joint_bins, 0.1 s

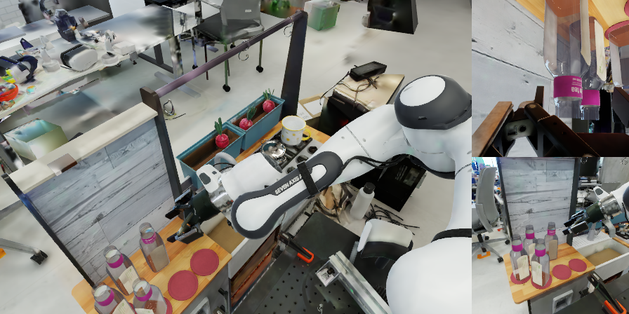R joints -70 77 52 -127 -45 183 -58, 595 81 182, 47 66 -59, -82 58 -1, 72. Camera 153 295 919, 48 -52 -71, -74 -68 0

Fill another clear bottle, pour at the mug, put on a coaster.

128 128 128 129 128 127 127 207
